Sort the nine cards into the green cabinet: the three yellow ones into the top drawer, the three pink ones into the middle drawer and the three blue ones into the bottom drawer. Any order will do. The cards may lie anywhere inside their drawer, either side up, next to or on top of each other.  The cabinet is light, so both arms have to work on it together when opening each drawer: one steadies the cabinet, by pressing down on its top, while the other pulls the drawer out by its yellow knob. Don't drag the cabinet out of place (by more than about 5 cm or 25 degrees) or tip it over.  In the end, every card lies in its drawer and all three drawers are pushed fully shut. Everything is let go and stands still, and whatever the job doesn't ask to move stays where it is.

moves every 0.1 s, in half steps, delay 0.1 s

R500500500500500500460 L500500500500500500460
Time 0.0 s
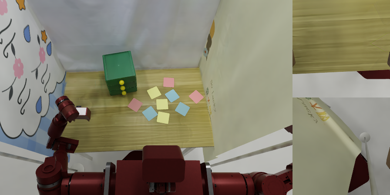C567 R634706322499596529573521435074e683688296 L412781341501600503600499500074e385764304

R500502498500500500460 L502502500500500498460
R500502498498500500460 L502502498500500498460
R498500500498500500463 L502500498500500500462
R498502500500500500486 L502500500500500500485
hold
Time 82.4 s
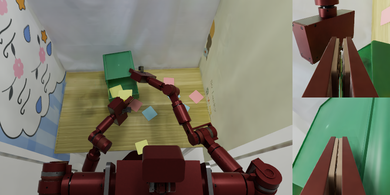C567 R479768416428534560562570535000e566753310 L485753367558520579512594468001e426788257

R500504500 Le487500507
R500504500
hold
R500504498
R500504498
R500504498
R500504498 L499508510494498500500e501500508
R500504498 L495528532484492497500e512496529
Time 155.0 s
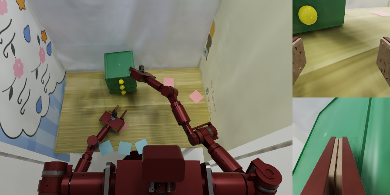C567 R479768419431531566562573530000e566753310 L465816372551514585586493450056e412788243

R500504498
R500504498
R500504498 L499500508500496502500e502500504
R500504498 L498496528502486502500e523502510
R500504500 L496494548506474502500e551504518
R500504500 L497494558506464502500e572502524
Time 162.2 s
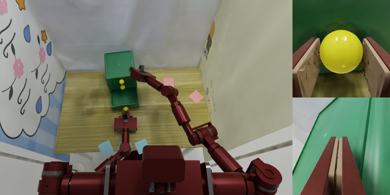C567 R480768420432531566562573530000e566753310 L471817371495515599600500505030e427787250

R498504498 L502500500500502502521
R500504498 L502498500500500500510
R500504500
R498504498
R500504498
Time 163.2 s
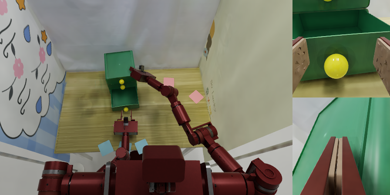C567 R479768420431531566562573530000e566753310 L471803360498515599600508501050e424786240

R500504498 L497496488
R500504498
R498504498
R500504498
hold
R500504498
R500504500
R498504498 L498502498e498500496
R498504498 L491502489502500504500e497496484
R500504500 L482502478501500512500e499492466
R500504498 L475506466501500518500e502486450
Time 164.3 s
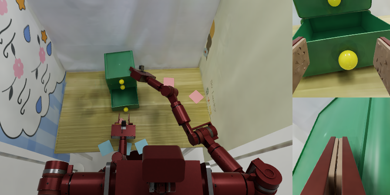C567 R479768420431531566562573530000e566753310 L468803356497515599599513501050e421784232

R500504498 L468508455502500522500e503480436
R500504498 L464508447502500528500e504474426
R500504498 L461508437499500536500e507466418
R500504500 L458510426497502540500e505456412
R500504500 L456510420496504544500e505448408
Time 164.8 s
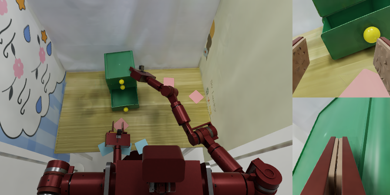C567 R479768420431531566562573530000e566753310 L458804340493513599591542501050e422776213

R500504498 L459512414494506548500e505438408
R500504498 L461512411490510551500e507430410
R500504498 L463512407488512553500e507422414
R500504498 L468514403486514553500e506416420
R500504500 L474516404484518553500e508412428
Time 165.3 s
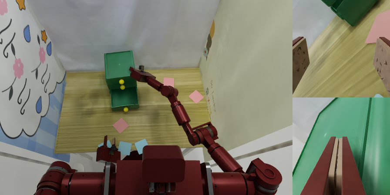C567 R479768419431531566562573530000e566753310 L448807316496518598560579488050e423758190

R500504500 L478516406482520553500e507412438
R500504498 L479516408480522551500e506412446
R500504498 L481514412480522545500e506416456
R500504498 L484514420483520539500e505424464
R500504498 L488512431483518533500e504434474
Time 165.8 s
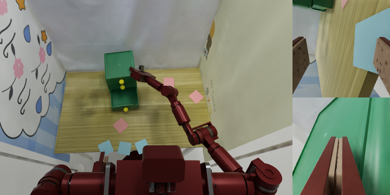C567 R479768419431531566562573530000e566753310 L443811293503534594515593466050e425736176

R500506500 L491508443486516527500e504444480
R500504500 L493506457488512519500e503458486
L496504474493508511500e501476492
R500504498 L499502490e500492498
R500504498
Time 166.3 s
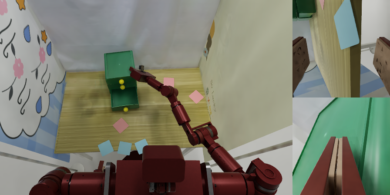C567 R479768420431531566562573530000e566753310 L441812284506543590497590458050e425726173

R500504498
R500504498
R500504498
R500504498
R500504500
R500504500
R500504498
R500504498
R500506498 L502504502502500500500e498508502
R500504498 L505512508508498499500e495526508
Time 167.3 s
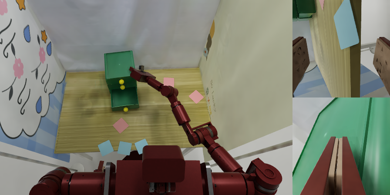C567 R479768419431531566562573530000e566753310 L441813283506543590497590457050e425729174

L510522519514498497500e491550515
R500504500 L514528529518500497500e488570525
R500504500 L511532537524500498500e485584535
R500504498 L507532541528498498500e482592545
R500504498 L504530545528500500500e482592553
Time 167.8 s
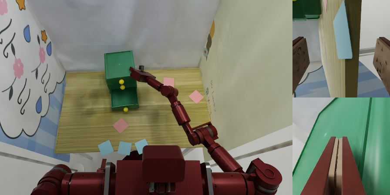C567 R479768419431531566562573530000e566753310 L444821290505525597500597475050e422744181

R500504500 L498524548528500500500e483586557
R500504498 L492518546528500500500e485578559
R500504498 L491512539524502500500e485564555
R500504500 L491508531518502499500e488546543
R500504500 L492504519512502501500e494528528
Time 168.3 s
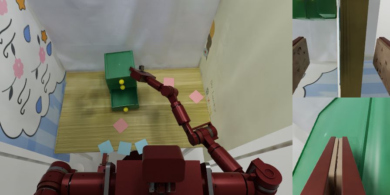C567 R479768420431531566562573530000e566753310 L442826301506503600500600497050e418762193

R500504498 L497500510e499510510
R500504498
R500504498
R500504500
R500506500
R500504498
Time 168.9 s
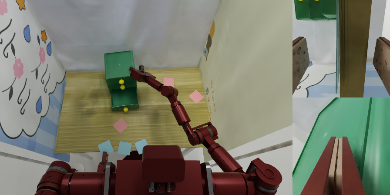C567 R479768420431531566562573530000e566753310 L442826302507500600499600500050e418765196

R500504498
R500504498
hold
R500504500 L500500498500500500460
R500504500 L498500500500498500460
R500504498 L500500500500500500476
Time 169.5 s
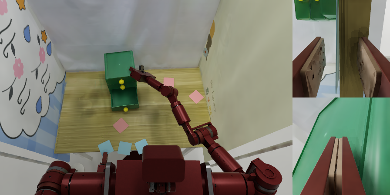C567 R479768420431531566562573530000e566753310 L442826302507500600499600500014e418765195

R500504498 L500500500500500500486
R500504498
R500504498
R500504498
R500504500 L500466496494502500500
R500504500 L500432494488502499500
R500504498 L502422520478510494500
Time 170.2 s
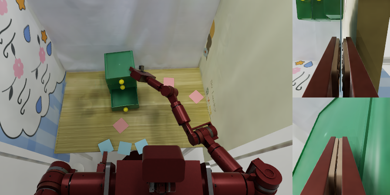C567 R479768420431531566562573530000e566753310 L442818302507504600500600496001e418760191

R500504498 L504418550471516492500
R500504500 L505418557469518491500
R500504500 L505416559469518489500
R500504498 L503452532482510495500
R500504498 L500490506
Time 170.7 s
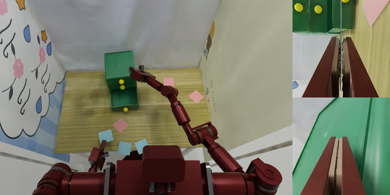C567 R479768420431531566562573530000e566753310 L444798316523526594505596472001e418749182

R500504498
R500504498
R500506498
R500504500
R500504500
R500504498
R500504498 L503500506e504506504
R500504498 L512504523500504496500e505524516
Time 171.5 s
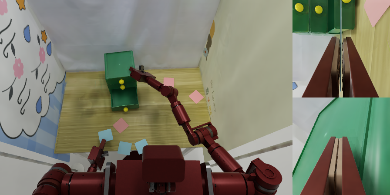C567 R479768420431531566562573530000e566753310 L444799315523527593505596471001e419751184

R500504500 L524506546499508492500e499550534
R500504500 L533504567501512492500e502568552
R500504498 L535500583501512490500e496582570
R500504498 L534498597497512492500e499588588
R500504498 L529492607496512496500e500588604
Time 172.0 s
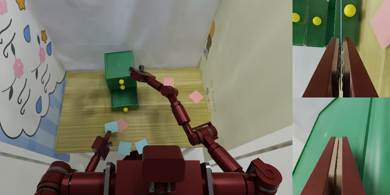C567 R479768420431531566562573530000e566753310 L452800334534527590511594468001e419767199

R500504498 L523484612496510496500e499582616
R500504498 L517476616494508496500e498572624
R500504500 L507470613494504498500e498560628
R500504500 L498464604494500500500e498544620
R500504498 L493460592496498500500e499532610
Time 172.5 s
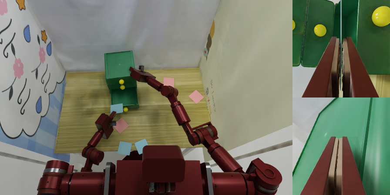C567 R479768420431531566562573530000e566753310 L456794364540532586512591461001e419784228

R500504498 L490460577496496500500e498520594
R500504498 L491468557e498512572
R500504498 L493478534500498500500e499506540
R500504500 L497492512e499502514
R500504500
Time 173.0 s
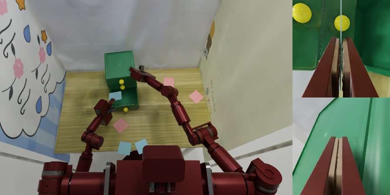C567 R479768419431531566562573530000e566753310 L454788376538533586514590459001e419788246

R500504498
R500504498
R500504498
R500504498
R500504500
R500504500
R500504498
R500504498 L509516509494502502500e503502518
R500504498 L526556528477508506500e503504558
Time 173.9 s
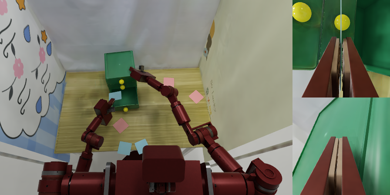C567 R479768419431531566562573530000e566753310 L454790377538535586513590457001e419788251

R500504500 L534588545463512513500e502500600
R500504500 L530592551459512517500e500492620
R500504498 L519572544462510517500e501486610
R500504498 L506540527477506512500e502486574
R500504498 L501510512492502505500e500494528
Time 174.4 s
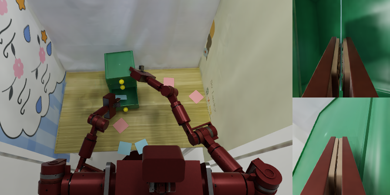C567 R479768419431531566562573530000e566753310 L459810388538565566497572430001e419787271

R500504498
R500504500
R500504500
R500504498
R500504498
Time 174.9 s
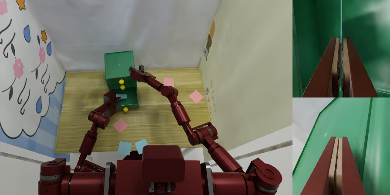C567 R479768420431531566562573530000e566753310 L459810388538566565497571430001e419786274

R500504500
R500504500
R500504498
R500504498 L500500500500500500530
R500504498 L500500500500500500530
R500504498 L500498500502500500509
R500504500
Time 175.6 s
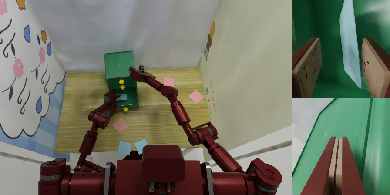C567 R479768419431531566562573530000e566753310 L459810388538566565497571430030e419786274

R500504500
R500504498
R500504498 L484466471
R500504498 L467432441
R500504500 L472430429506514500520
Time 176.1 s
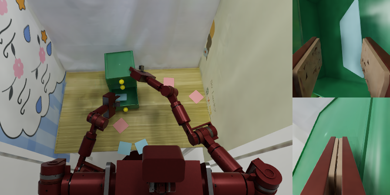C567 R479768419431531566562573530000e566753310 L457803381538566565496571430030e416787271

R500504500 L486434425514528501520
R500504498 L492464455510516501500
R500504498 L497496490
R500504498
R500504498
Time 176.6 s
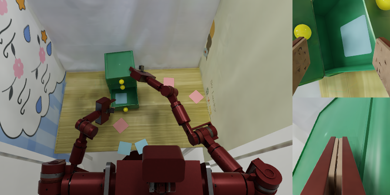C567 R479768419431531566562573530000e566753310 L454795372545562564488575435049e409787265

R500504500
R500504500
R500504498
R500504498
R500504498 L496502500e496500498
R500504498 L484510499502496504500e487500487
R500504500 L468520497503490506500e476500472
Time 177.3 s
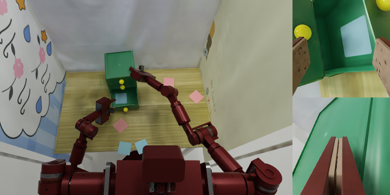C567 R479768419431531566562573530000e566753310 L453796372544562565488576436049e407787263

R500504500 L454528494507488509500e465498457
R500504498 L445534487511488513500e454494444
R500504498 L443536479513490515500e445490435
R500504498 L448534470515494517500e440482429
R500504498 L455530458517500517500e436474423
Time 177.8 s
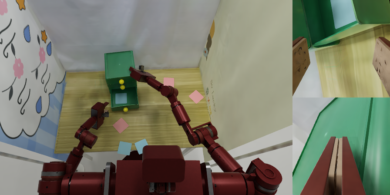C567 R479768419431531566562573530000e566753310 L440804368530559575485581443049e395784249

R500504500 L470528445517508515500e432466418
R500506500 L490526431517514513500e430456420
R500504498 L509522416515522511500e430448422
L528520400511530509500e432440428
R500506498 L544520383508534505500e435434437
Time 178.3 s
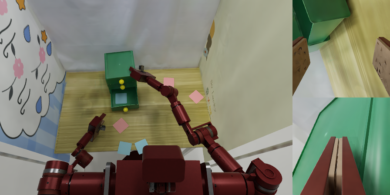C567 R479768419431531566562573530000e566753310 L439809348537550579468586460049e378772229

R500504498 L557518370504538500500e438430445
L562516359500540498500e443430455
R500504500 L562512353496540496500e449432464
R500504500 L558506356495540494500e456438472
L547500367493534491500e464444479
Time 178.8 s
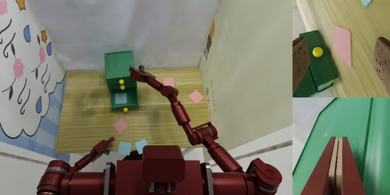C567 R479768419431531566562573530000e566753310 L456812311565548560459588474050e363756217

R500504498 L535498384491528491500e471454486
R500504498 L525498412492522495500e478466494
R500504500 L514498451496512498500e488482497
R500504500 L505498482e496494498
R500504498
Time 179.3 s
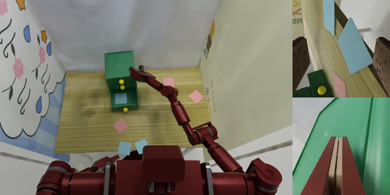C567 R479768420431531566562573530000e566753310 L462812291575547546459588477050e358747214

R500504498
R500504498
R500504498
R500504500
R500504500
R500504498
R500504498
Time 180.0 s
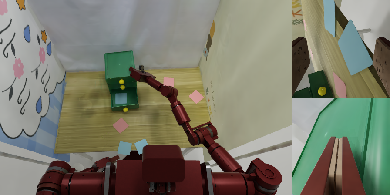C567 R479768420431531566562573530000e566753310 L462812291576547546459588477050e359748214

R500504498 L502506500e504504500
R500504498 L510516503502502494500e514518499
R500504500 L517530507505504490500e528534496
R500506498 L525538512507504487500e542546497
R500504498 L531540515511504483500e552556500
L536538521510502477500e562560503
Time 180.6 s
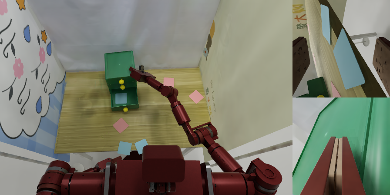C567 R479768419431531566562573530000e566753310 L467820292581537545467593483050e367757214

R500504500 L538532525512502473500e570564508
R500504500 L538524527514500473500e571560512
R500504498 L536514527514496473500e571554516
R500504498 L530506525514494475500e567546517
R500506498 L524500522512494479500e557536517
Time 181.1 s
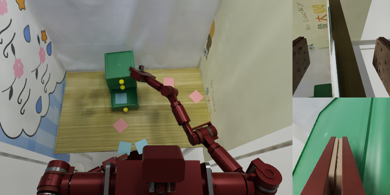C567 R479768419431531566562573530000e566753310 L476827298587510549491599495050e384771216

R500504498 L519498518509496483500e545526516
L511498511505496488500e527516510
R500504500 L506498504e510506503
R500504500
R500504498
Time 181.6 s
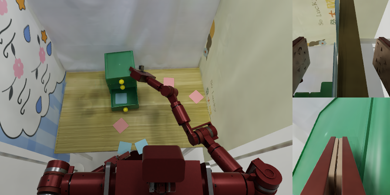C567 R479768419431531566562573530000e566753310 L479826301586501552500600499050e391775218

R500504498
R500504498
R500504498
R500504500
R500504500
R500504498
R500504498 L500500502500500502460
R500504500 L500500500500500500460
R500504500 L500500500500500500476
